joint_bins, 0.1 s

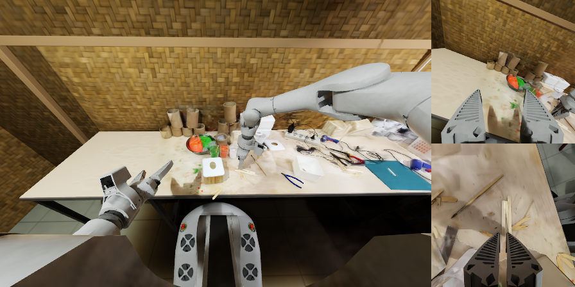R joints 23 -25 -122 -80 -112 57 -26, 375 -141 23, -1 1 -100, -93 36 1, 17. L joints 141 -18 -10 -166 -17 32 -10, 211 265 221, 92 1 -39, 15 -94 32, 119. Base. Camera -107 22 637, 75 -1 -66, 0 -100 1

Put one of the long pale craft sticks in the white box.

128 128 128 128 128 128 128 36 128 128 128 128 128 128 128 253 128 128 128
